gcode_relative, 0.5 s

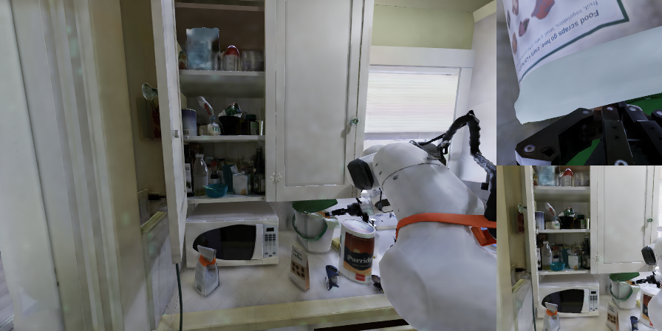R 534 -492 203, 79 49 -36, -37 86 35, 0. Camera 14 369 593, 85 -51 -11, -52 -86 -1

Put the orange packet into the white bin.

G91 G1 X-0.1 Y-0.3 Z0.0 A0.0 B0.0 C0.0 S0.3
